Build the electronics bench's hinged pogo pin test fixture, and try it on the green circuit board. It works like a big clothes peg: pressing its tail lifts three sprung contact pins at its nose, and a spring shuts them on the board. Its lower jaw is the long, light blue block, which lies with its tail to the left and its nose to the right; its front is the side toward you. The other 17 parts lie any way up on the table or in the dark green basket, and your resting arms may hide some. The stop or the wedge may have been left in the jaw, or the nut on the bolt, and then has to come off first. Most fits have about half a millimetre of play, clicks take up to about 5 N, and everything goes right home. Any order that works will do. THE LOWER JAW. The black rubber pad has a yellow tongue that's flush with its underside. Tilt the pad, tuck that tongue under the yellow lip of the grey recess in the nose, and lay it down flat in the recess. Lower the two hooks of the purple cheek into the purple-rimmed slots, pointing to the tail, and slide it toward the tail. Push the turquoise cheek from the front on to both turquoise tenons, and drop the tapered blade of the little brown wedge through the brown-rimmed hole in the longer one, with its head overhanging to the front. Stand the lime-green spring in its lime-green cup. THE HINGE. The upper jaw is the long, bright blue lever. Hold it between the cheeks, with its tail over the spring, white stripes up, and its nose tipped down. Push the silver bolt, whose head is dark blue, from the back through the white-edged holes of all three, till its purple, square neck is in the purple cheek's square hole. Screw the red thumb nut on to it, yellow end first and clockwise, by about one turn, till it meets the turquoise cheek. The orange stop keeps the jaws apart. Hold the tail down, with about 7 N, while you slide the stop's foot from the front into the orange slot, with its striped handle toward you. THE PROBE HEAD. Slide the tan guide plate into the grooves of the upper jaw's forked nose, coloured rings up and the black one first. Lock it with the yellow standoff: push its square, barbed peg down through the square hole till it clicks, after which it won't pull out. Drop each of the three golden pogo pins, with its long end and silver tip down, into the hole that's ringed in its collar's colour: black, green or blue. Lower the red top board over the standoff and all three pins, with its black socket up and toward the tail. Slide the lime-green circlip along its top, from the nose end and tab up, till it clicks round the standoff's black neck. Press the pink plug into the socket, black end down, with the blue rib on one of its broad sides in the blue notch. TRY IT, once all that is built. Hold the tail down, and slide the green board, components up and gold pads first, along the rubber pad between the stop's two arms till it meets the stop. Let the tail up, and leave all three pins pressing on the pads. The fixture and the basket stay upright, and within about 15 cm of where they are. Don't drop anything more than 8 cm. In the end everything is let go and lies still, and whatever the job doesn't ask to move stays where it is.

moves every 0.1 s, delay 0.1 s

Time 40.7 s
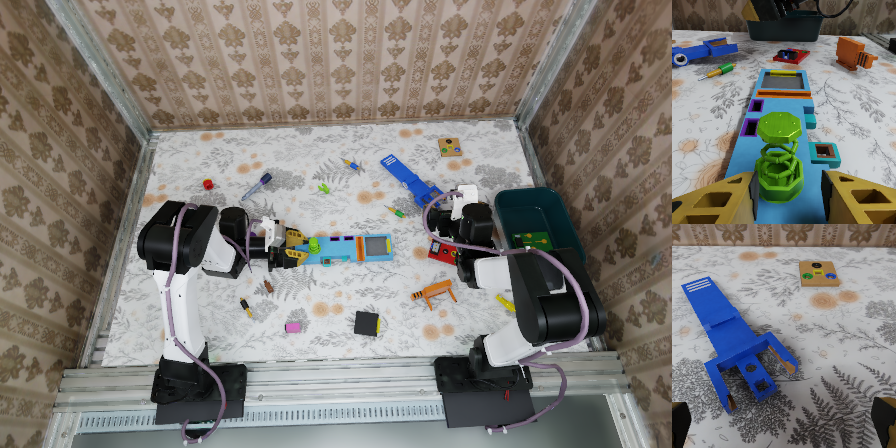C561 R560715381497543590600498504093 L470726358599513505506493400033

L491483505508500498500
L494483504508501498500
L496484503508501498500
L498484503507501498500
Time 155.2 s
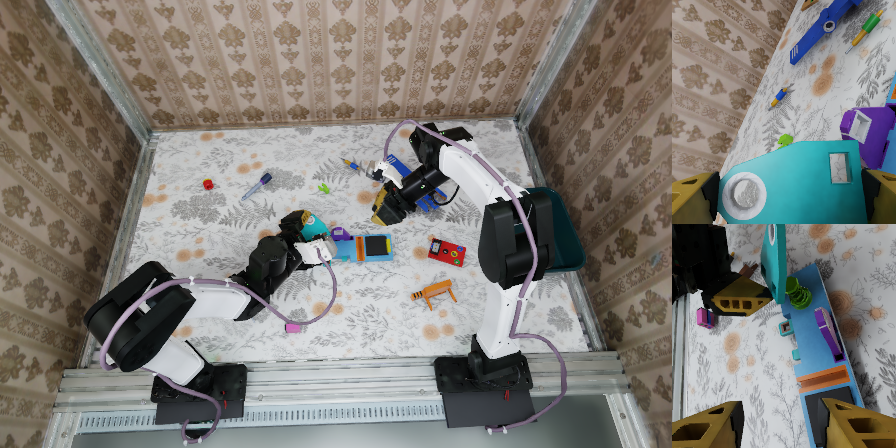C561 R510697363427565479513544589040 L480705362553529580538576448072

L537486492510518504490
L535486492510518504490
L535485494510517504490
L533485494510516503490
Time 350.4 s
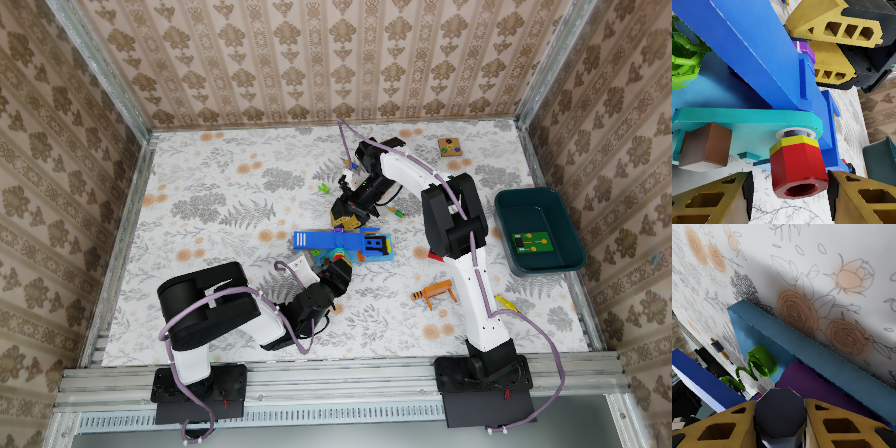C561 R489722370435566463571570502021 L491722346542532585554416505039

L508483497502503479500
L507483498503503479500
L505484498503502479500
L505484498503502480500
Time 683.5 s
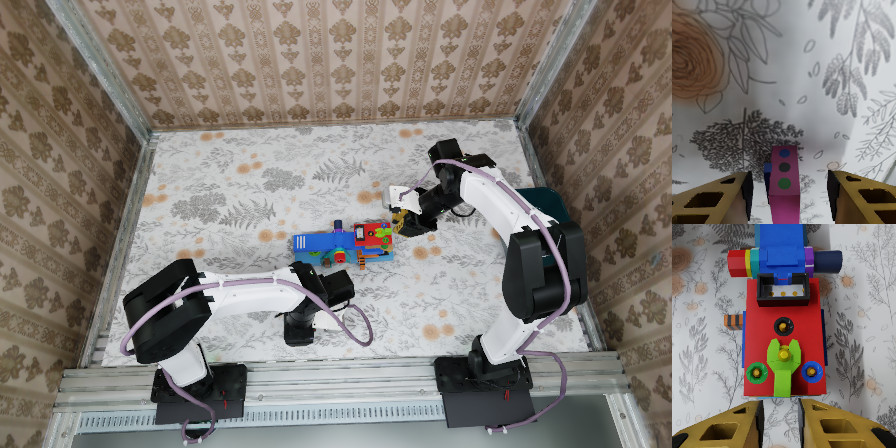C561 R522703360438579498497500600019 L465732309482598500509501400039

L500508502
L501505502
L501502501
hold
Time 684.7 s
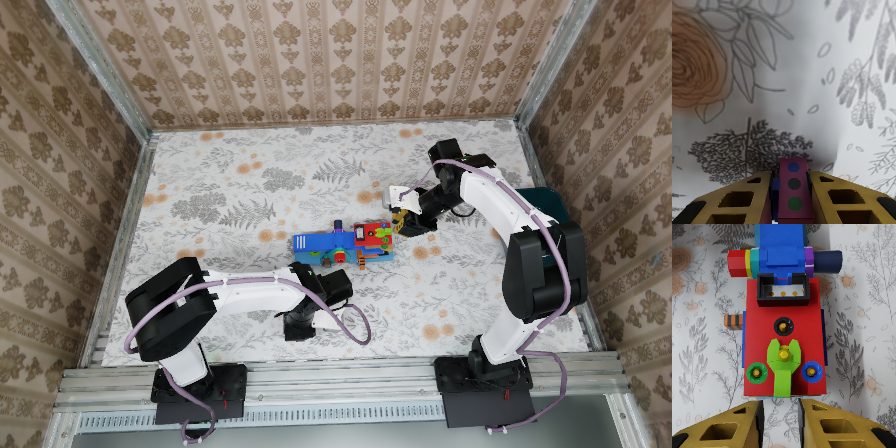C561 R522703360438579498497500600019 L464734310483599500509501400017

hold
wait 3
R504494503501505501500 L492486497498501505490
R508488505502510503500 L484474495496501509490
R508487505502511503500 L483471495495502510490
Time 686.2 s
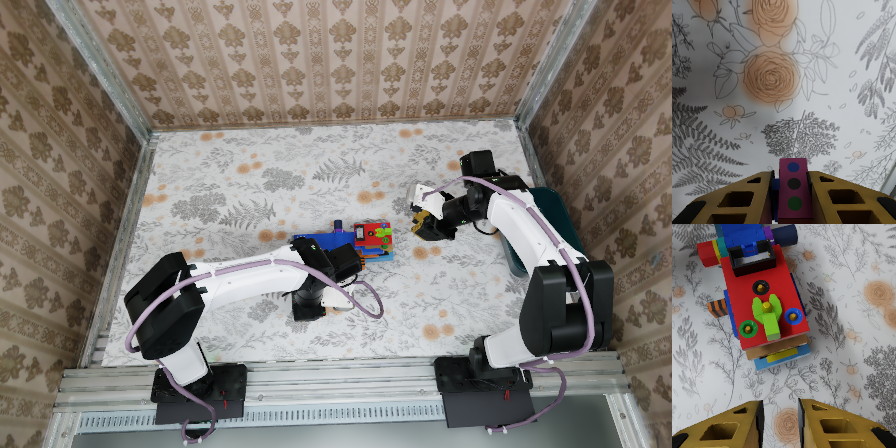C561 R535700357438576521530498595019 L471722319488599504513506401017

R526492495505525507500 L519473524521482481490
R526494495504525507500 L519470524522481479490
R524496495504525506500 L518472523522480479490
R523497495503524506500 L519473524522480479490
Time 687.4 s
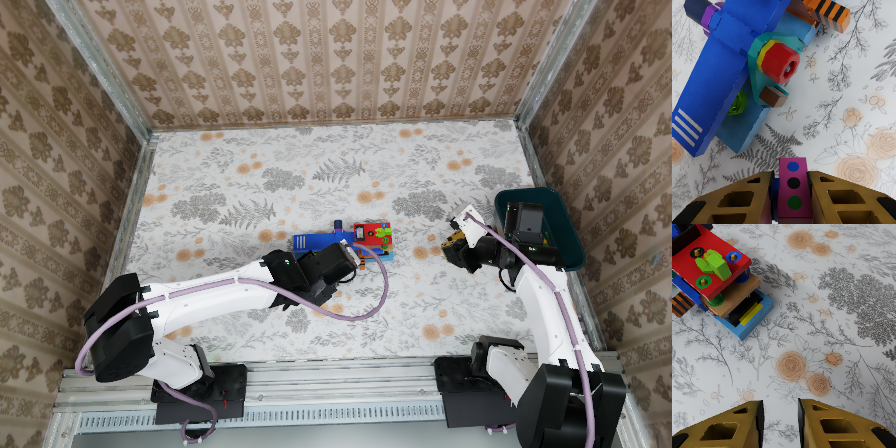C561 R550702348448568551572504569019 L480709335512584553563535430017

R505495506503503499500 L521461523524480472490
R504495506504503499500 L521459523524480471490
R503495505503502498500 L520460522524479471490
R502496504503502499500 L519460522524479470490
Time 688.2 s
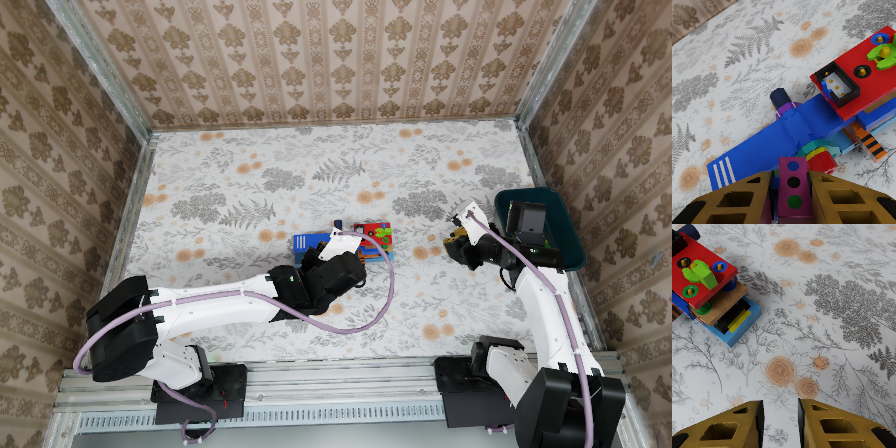C561 R551700350450567555575501567019 L488698345514554583590528467017

L514472515522480472490
L513470515522479472490
L512473513521480473490
L511476511520482474490
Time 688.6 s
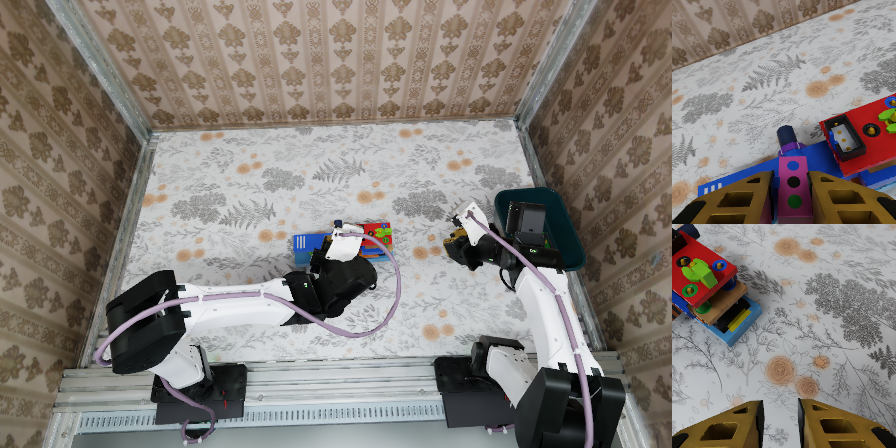C561 R551701350450567555575501566019 L491697350507538592597519485017

L511476509518484475490
L511476507517486476490
L512478505514488479490
L513480503512491481490
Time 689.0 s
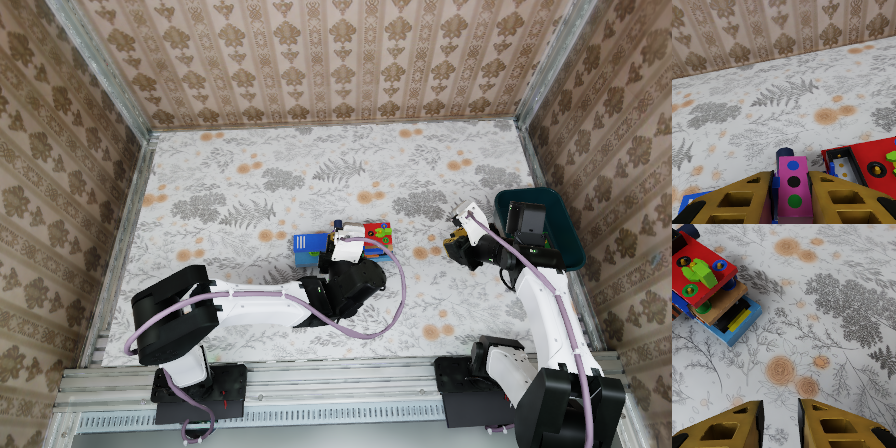C561 R551701350450567555575501566019 L492697353499527596599512498017

L516479506510493483490
L518478509509495484490
L521476516508496485490
L521476521508496485490
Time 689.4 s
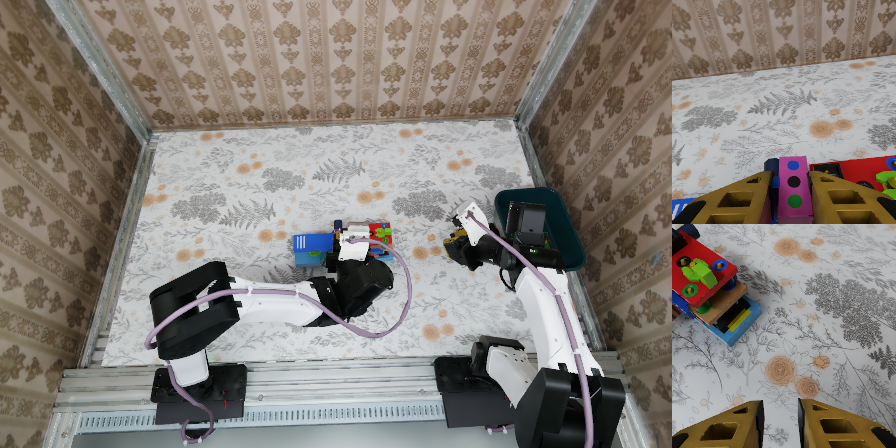C561 R551701350450567555575501566019 L497697355498523597600506501017

L516477517507496487490
L512483514506496488490
L511488509505497489490
L509494506505498491490
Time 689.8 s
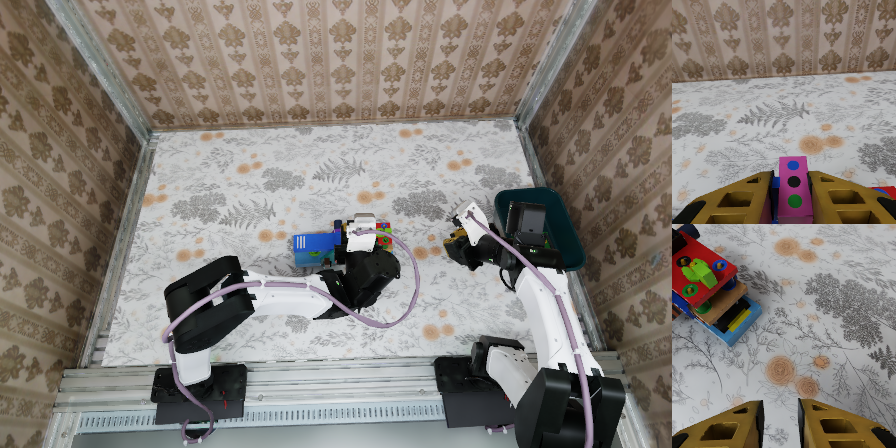C561 R551701350450567555575501566019 L500696360497521598600502503017

L506497505504498492490
L504497503504498493490
L503494502504498493490
L503495501504498493490
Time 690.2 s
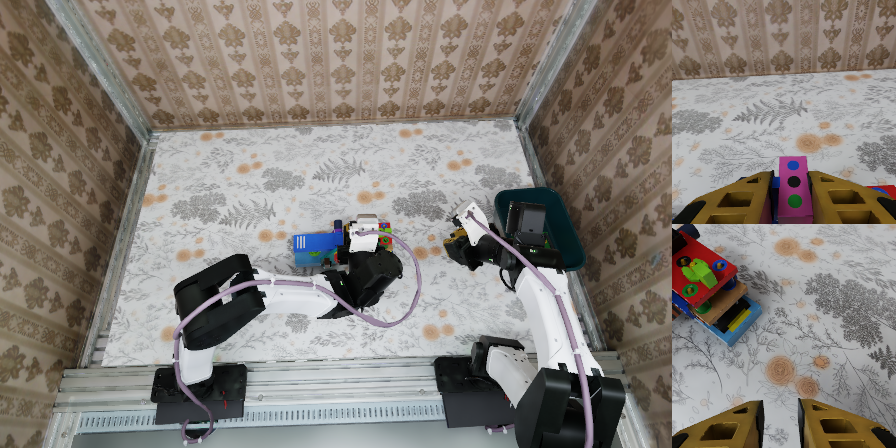C561 R551701350450567555575501566019 L501699360496520598600502503017

L503496501504498493490
L502497501504498493490
L501498501503498494490
L500498500503498494490
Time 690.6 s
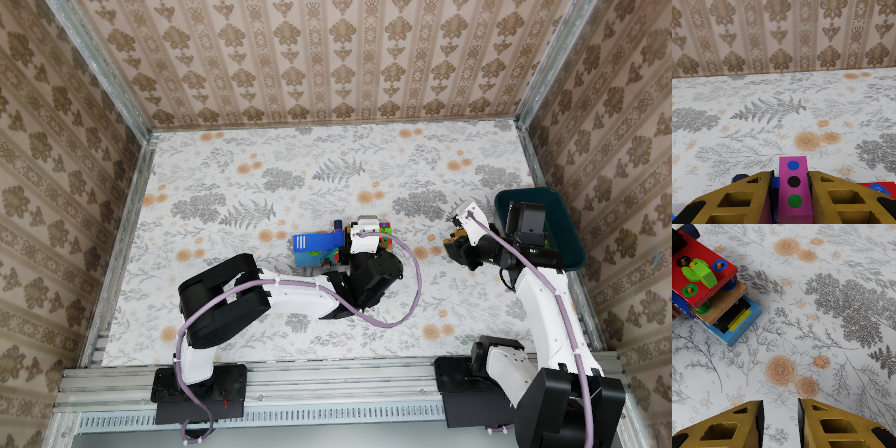C561 R551701350450567555575501566019 L501701361496520598600502503017

L500498500503498494490
L500498500503498494490
L500496500503498494490
L500495500503498494490
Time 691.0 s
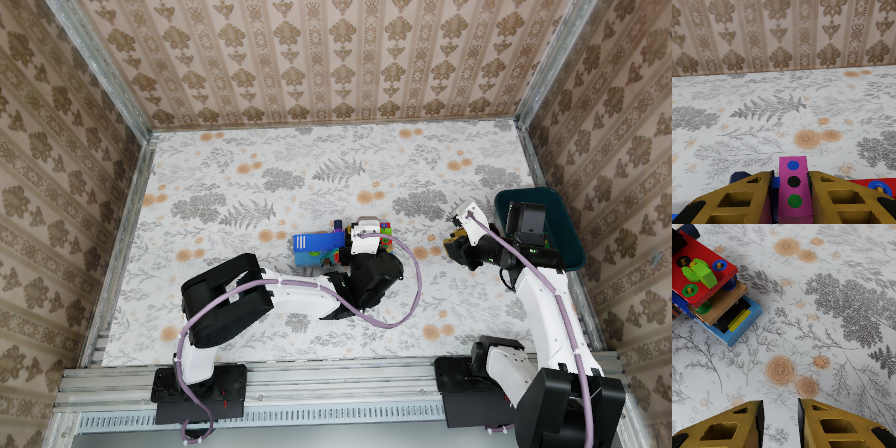C561 R551701350450567555575501566019 L502702361496520598600502503017

L500494500503498493490
L500494500503498494490
L499495500503498494490
L499496500503498496490
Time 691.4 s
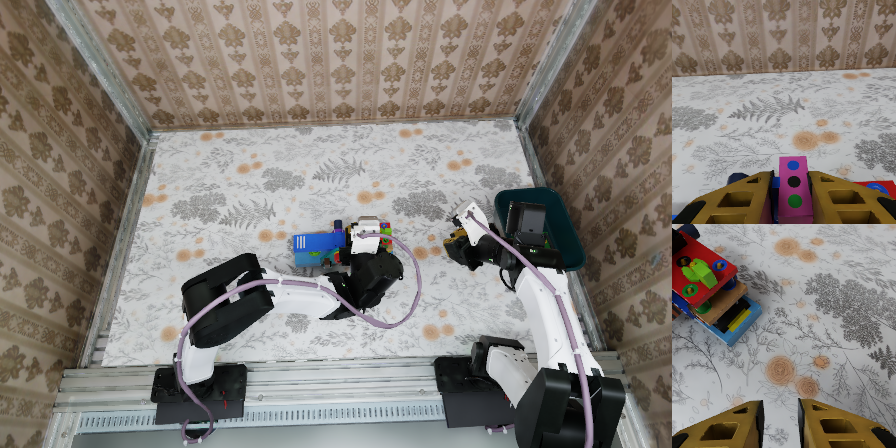C561 R551701350450567555575501566019 L502701361496519598600500504017

L498498500502499497490
L499498499
hold
hold
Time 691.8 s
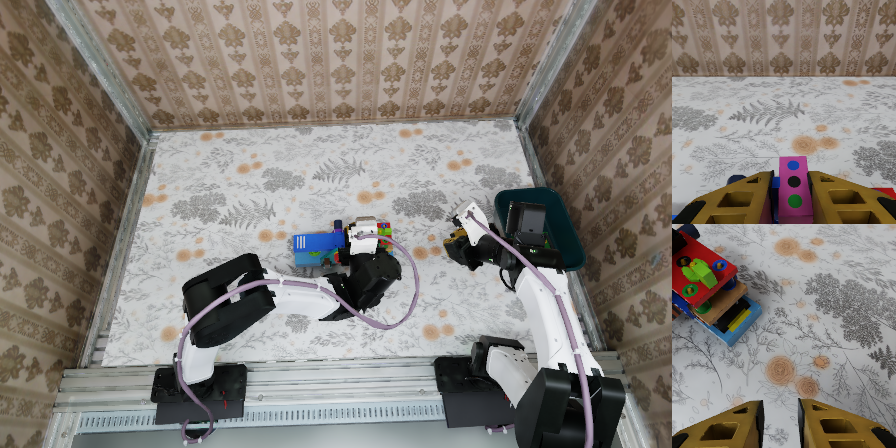C561 R551701350450567555575501566019 L501701361496518598600497505017

hold
hold
L501500500
L500502500501501499490
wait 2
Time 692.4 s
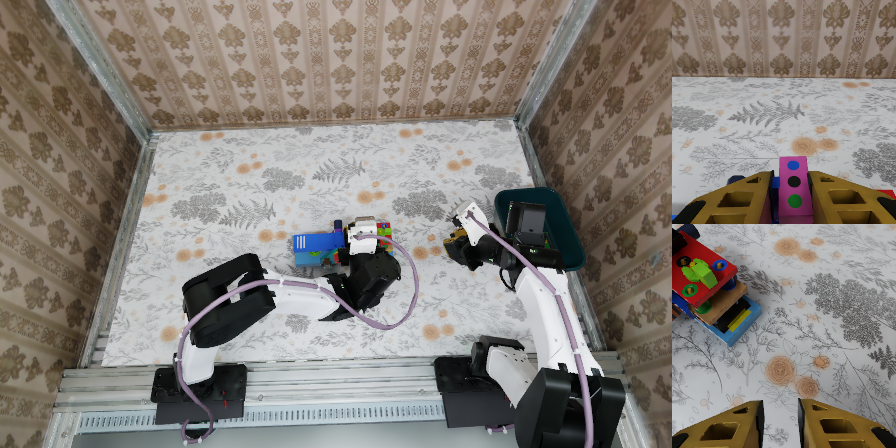C561 R551701350450567555575501566019 L501701361496517598600495505017

L502501500
L502503500
L502505500
L501507500
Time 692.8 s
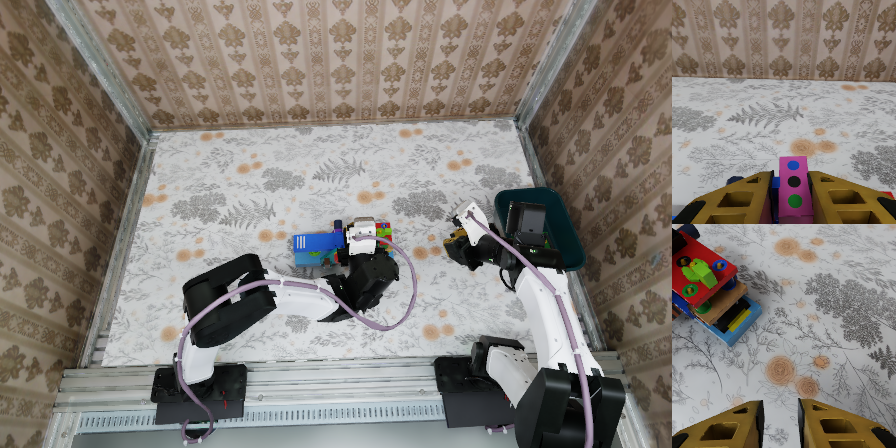C561 R551701350450567555575501566019 L501701361496516599600495505017

L501506500
L501505500
L501505500
L501506500
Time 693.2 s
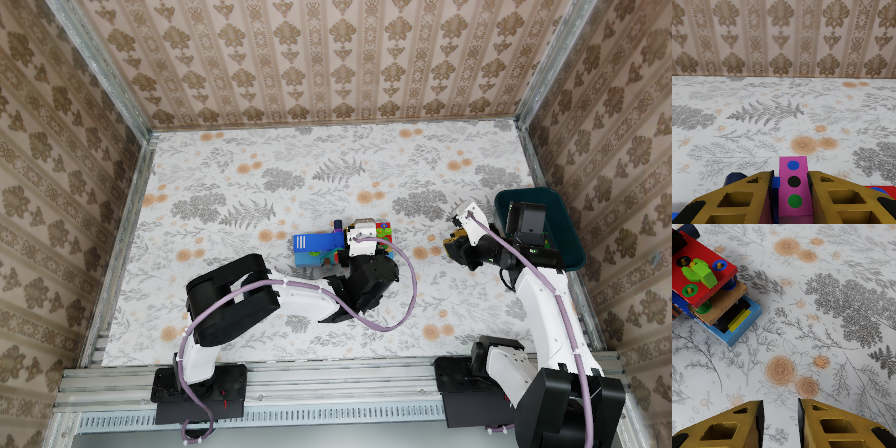C561 R551701350450567555575501566019 L501702361496516599600495505017

L500505500
L500503500
hold
hold
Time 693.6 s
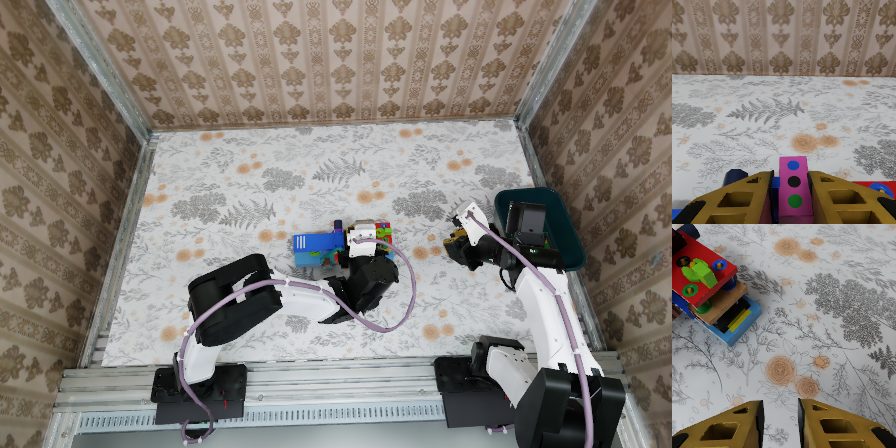C561 R551701350450567555575501566019 L501703361496516599600495505017

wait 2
L500506499499501502505
L500511499498501503500
L500515499497502505500
L500518498496502505500
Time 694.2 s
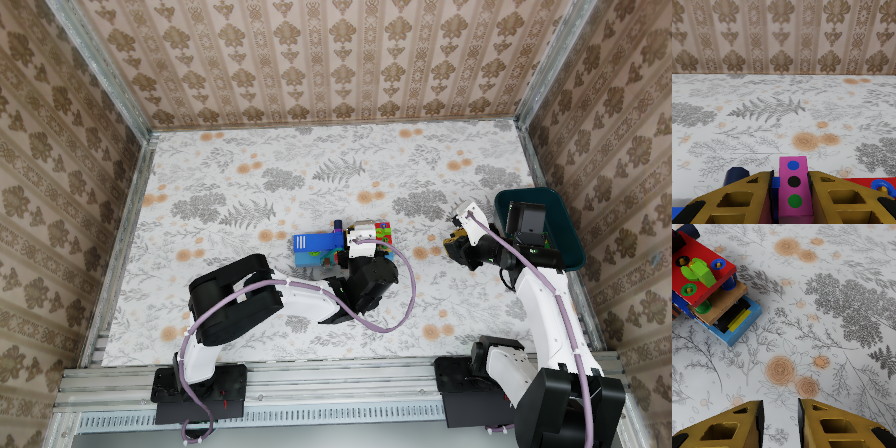C561 R551701350450567555575501566019 L501704361496517599600497505017

L500521498496503507500
L499525497495503508500
L499527496494503509500
L498527496494503510500
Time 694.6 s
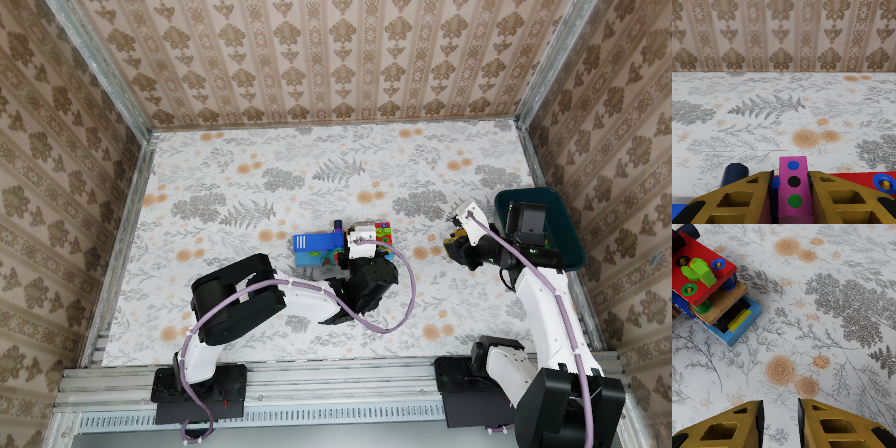C561 R551701350450567555575501566019 L501705361496517599600497504017

L497530495493504511500
L497533495493504513500
L496536494492504514500
L495538494492504515500
L495537494492504514500
L495537494492504514500
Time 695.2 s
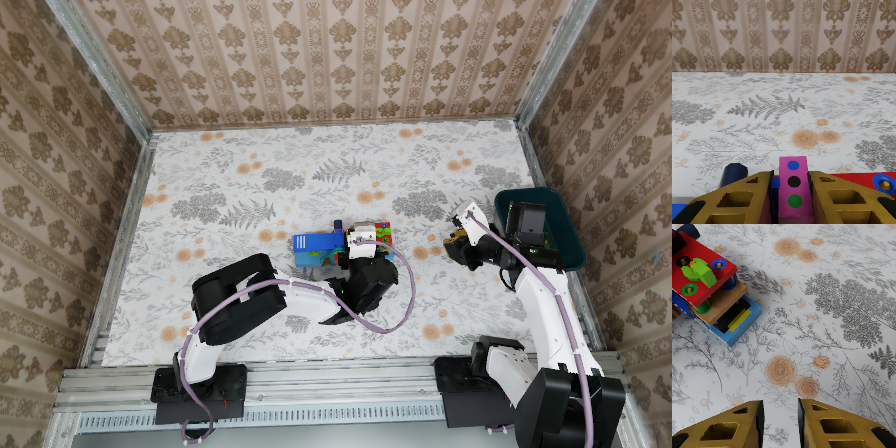C561 R551701350450567555575501566019 L501705361496517599600496504017

L495537494492504515500
L495537494492504515500
L495537494491504515500
L495537494491504515500
L495537494492504515500
L495537494492504515500
L495537494491504515500
L495537494491504515500
L495537494491504515500
L495537494491504515500
L497520497496502508490
L499502499500500501490
L499500500500499500514
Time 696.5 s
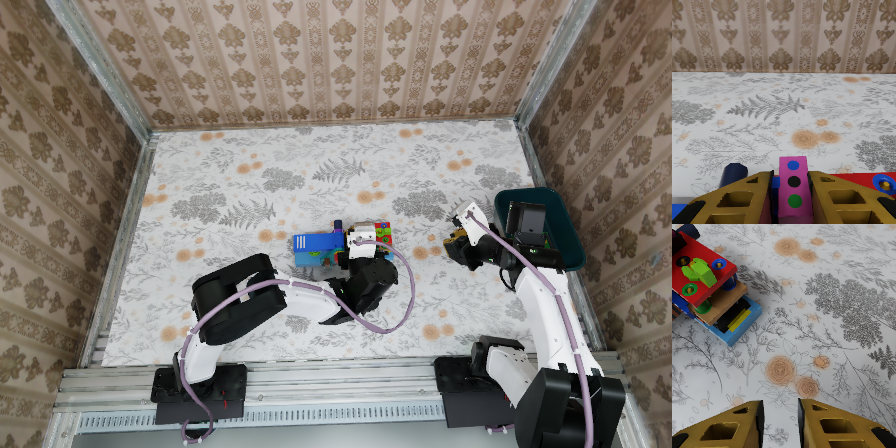C561 R551701350450567555575501566019 L501705361496516599600496504017

L500499500500500500512
L500499500500500500509
hold
L499500493
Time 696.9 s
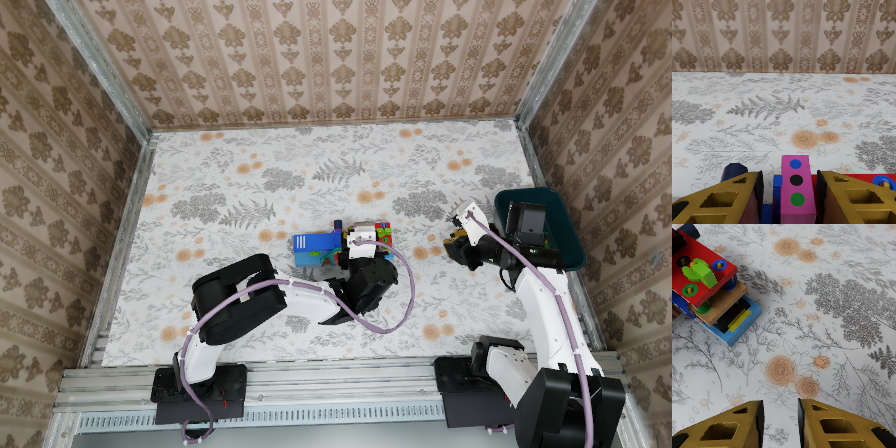C561 R551701350450567555575501566019 L501705361496516599600496504029

L499500488500499501500
L498500486
L498498487500498501500
L498497487
L498495488
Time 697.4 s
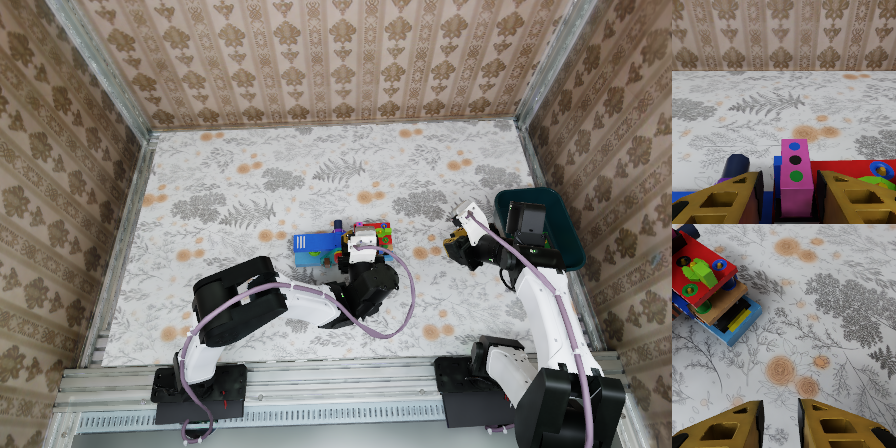C561 R551701350450567555575501566019 L501706358496516599600497505029

L499494488500499499500
L500491487
L500490488500500497500
L499489490
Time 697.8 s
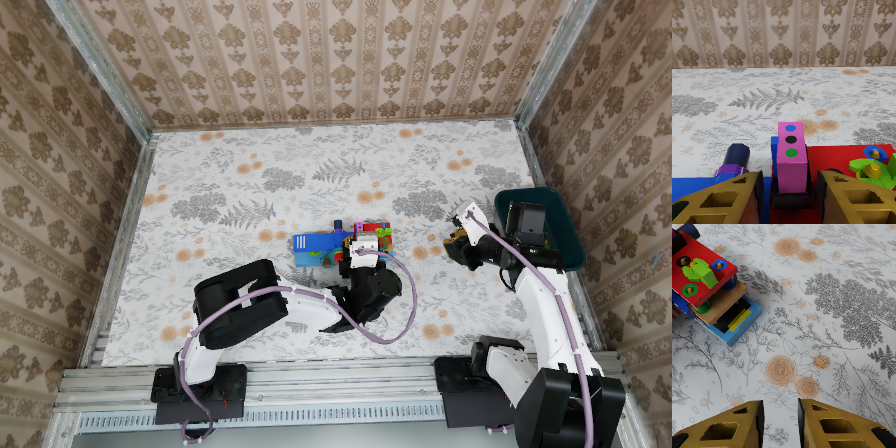C561 R551701350450567555575501566019 L502707355496517598600498504029

L497488493
L497487495
L497486495
L497486495501499497500
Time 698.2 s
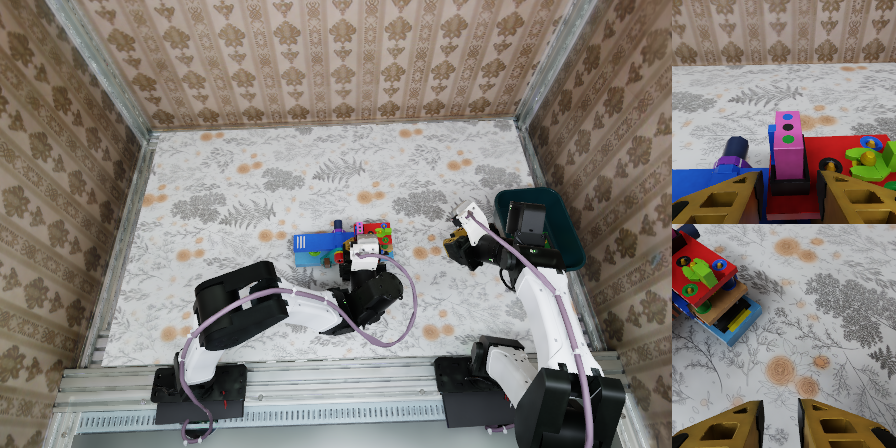C561 R551701350450567555575501566019 L502708355497517598600498504029

L497486495501499498500
L498487496
L498491498
L499497499
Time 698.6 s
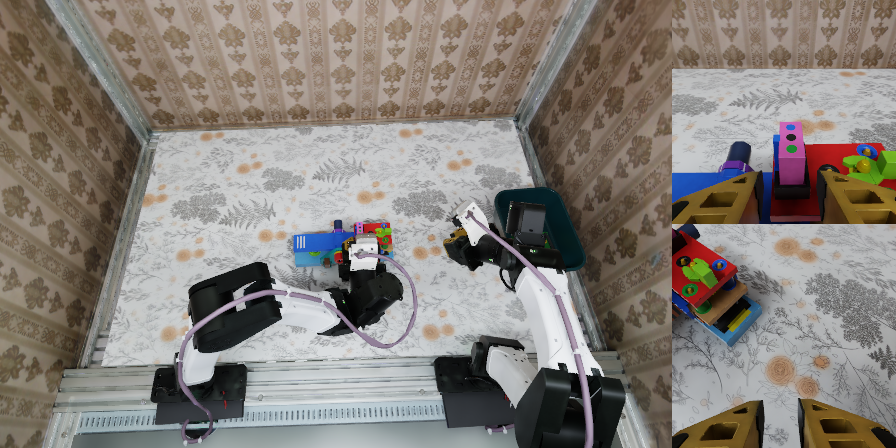C561 R551701350450567555575501566019 L501704354497517599600496504029

hold
hold
hold
hold
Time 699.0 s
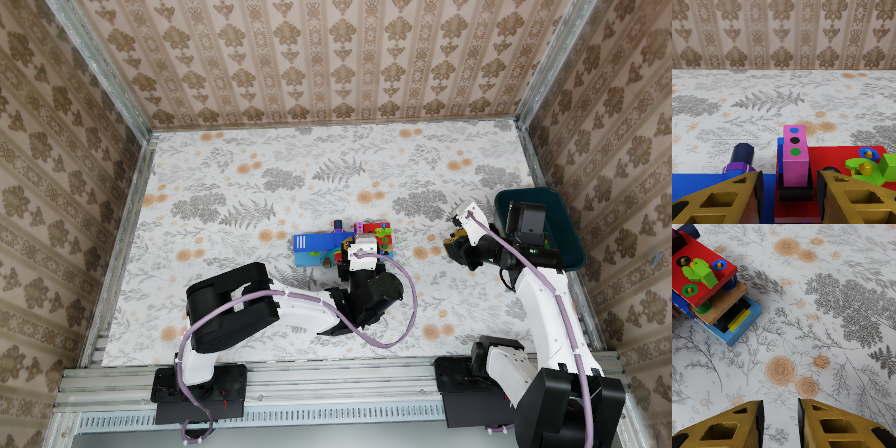C561 R551701350450567555575501566019 L501704354496517599600497505029

R506500501497508499540
R512500502495516499540
R519499504493524500540
R521497504493528500520
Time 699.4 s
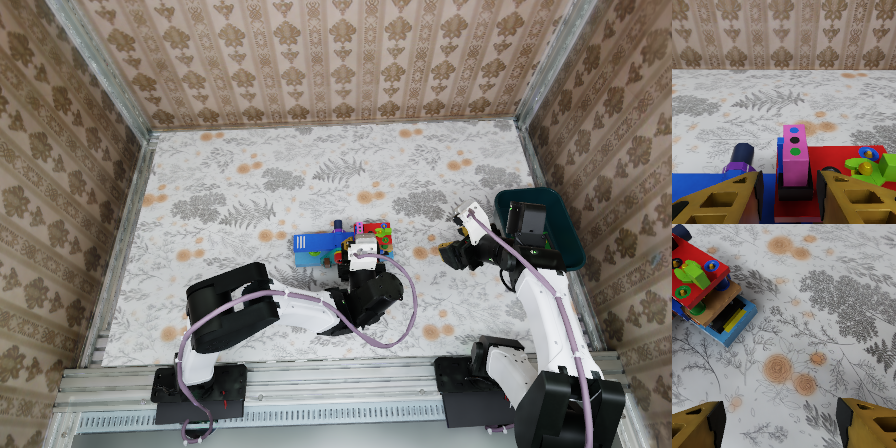C561 R553700350455568558580502559068 L501704353496517599600497505029

R524497505492531501510
R525496506493532501500
R527495507493533502500
R529493508494533502500
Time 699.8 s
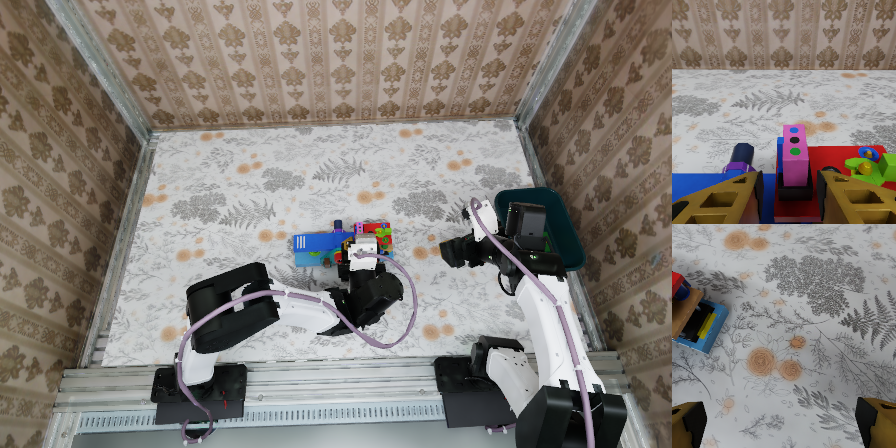C561 R558701350469573562593508536078 L501704353496517599600497505029

R530491509496533501500
R530489510497532501500
R531491511497531500500
R532492511497531501500
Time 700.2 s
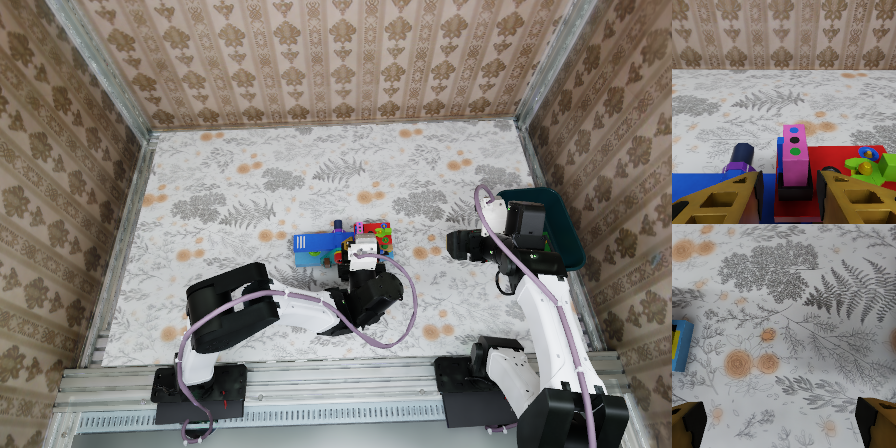C561 R565701351485576563599512509078 L501704353496517599600497505029

R533495511496532501500
R534496510496532501500
R536497510496532500500
R536497510496532500500
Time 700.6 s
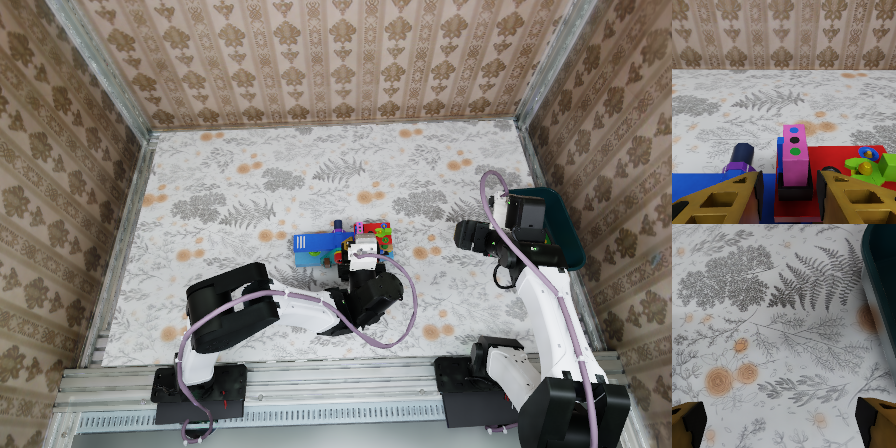C561 R571702353498579561598515484078 L501704353496517599600497505029

R537498509496532500500
R538498508495533500500
R539498507495533499500
R539499507495533499500
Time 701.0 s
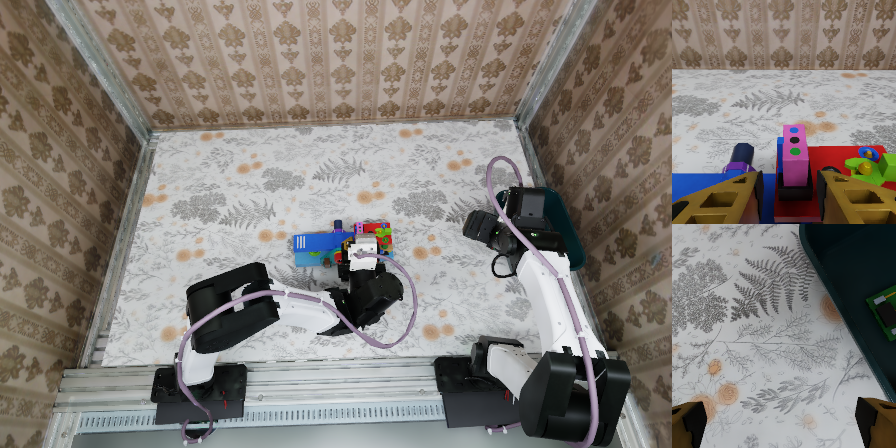C561 R578703355510584554590516459078 L501704353496517599600497505029

R539501506495533499500
R539502505495533499500
R538503505495532499500
R537504504495532498500
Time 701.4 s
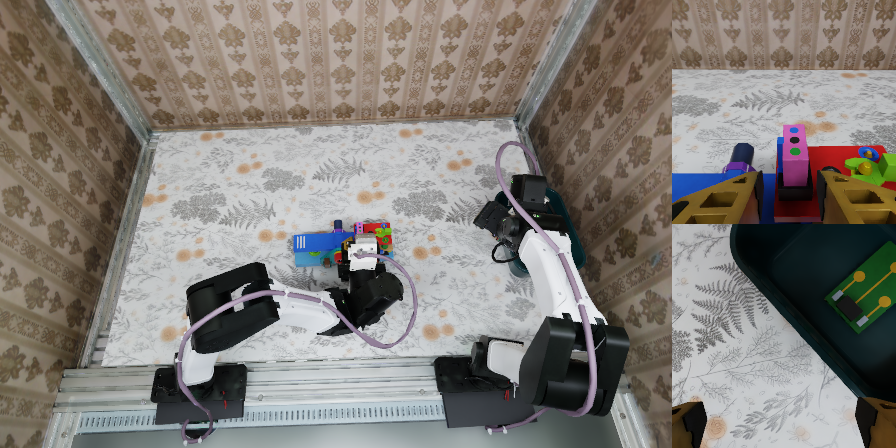C561 R585706357520587544575515436078 L501704353496517599600497505029

R536505504495532498500
R536507503494532498500
R536508502494533498500
R535510501493533498500
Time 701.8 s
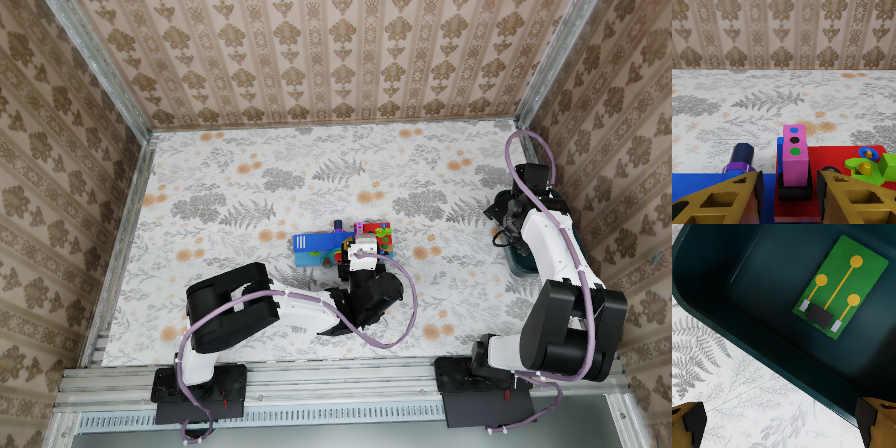C561 R592709359528591532555512418078 L501704353496517599600497505029

R533513500493532498500
R533514499493531497500
R531515499493528497500
R528514499493525497500
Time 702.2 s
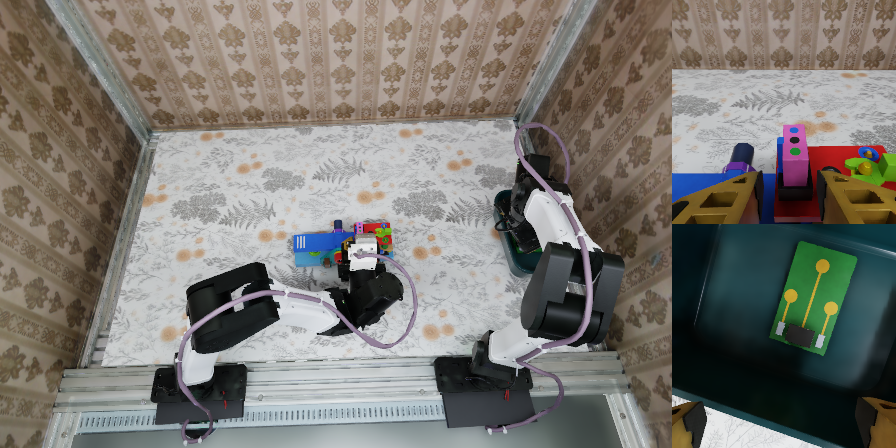C561 R599715362531593519532509406078 L501704353496517599600497505029

R523510499494520496500
R520509498495517496500
R519508497495515495500
R520508496495514495500
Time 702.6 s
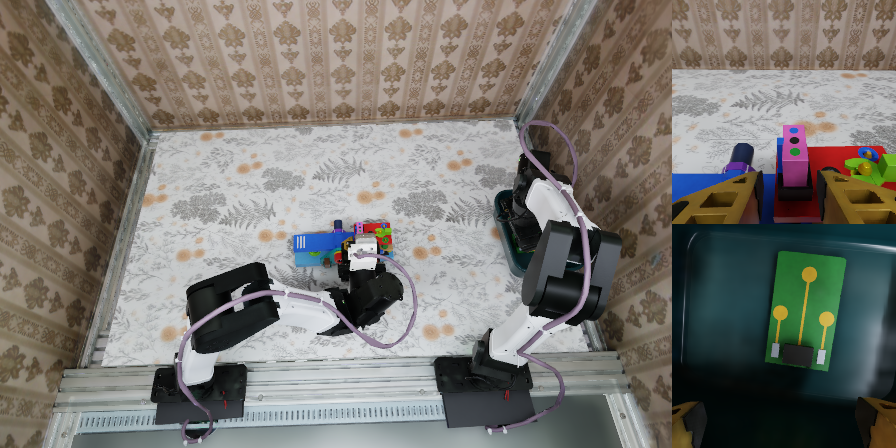C561 R602718363532594512517507402078 L501704353496517599600496505029

R518506496495511495500
R517505495494510495500
R516506494494509495500
R517508494494509495500
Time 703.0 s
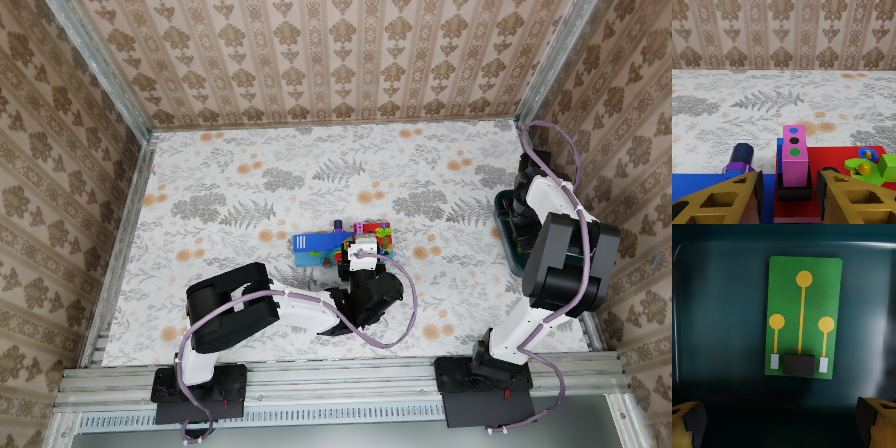C561 R603720364532594510512507401078 L501704353496517599600496505029

R516508492494508495500
R516505493494507495500
R514502494495505494500
R514501495495505494500
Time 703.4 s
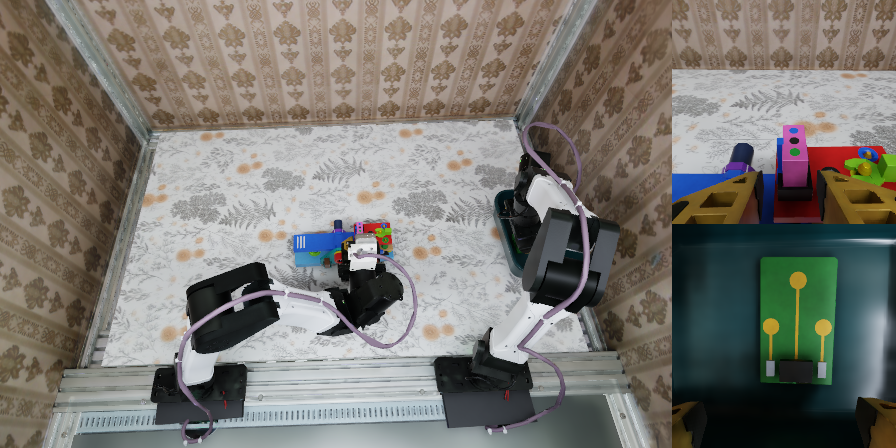C561 R604722364532595508509505401078 L501704353496517599600496505029

R513501495495504494500
R513501495495504495500
R512501494495504495500
R508500494496503496500
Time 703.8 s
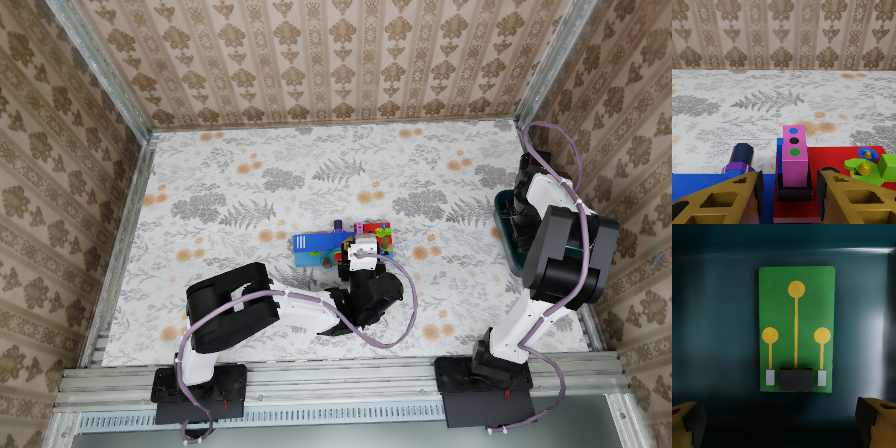C561 R606722363535594505507503400078 L501704354496517599600496505029

R504499496498502498500
R501500498
R500500499
hold
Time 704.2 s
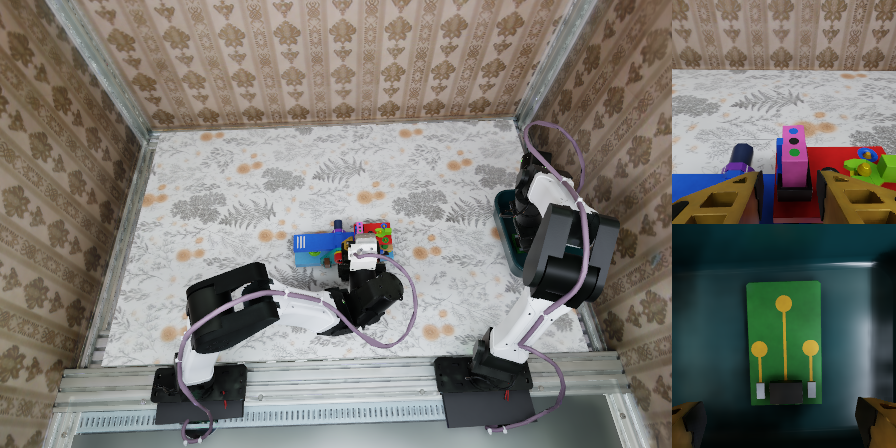C561 R607722362537593502505501400078 L501704354496517599600496505029

hold
R505509505502499499500
R510517510504498499500
R510518511505498498500
R508521506503497499500
R504520501501496500500
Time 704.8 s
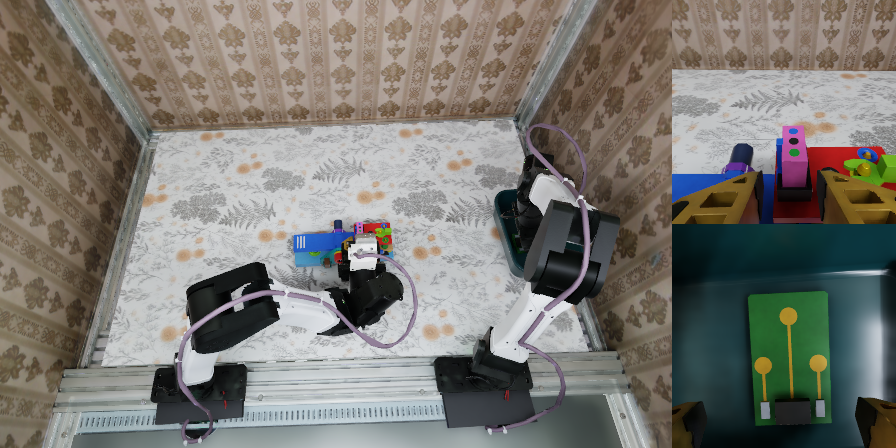C561 R610726364537593503503503400078 L501704354496517599600496505029

R503520498499496500500
R502518498499497500500
R501515499499496500500
R502514499499496500500
